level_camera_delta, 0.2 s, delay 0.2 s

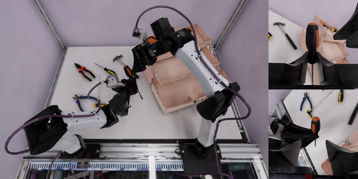R 4 557 451, -75 64 13, 47 39 79, 70. L -28 634 435, 11 -4 99, 80 -59 -11, 23. Camera 858, -2 86 51, 100 2 0

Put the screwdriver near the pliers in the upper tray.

R502501500499501499501 L504480500504500492477
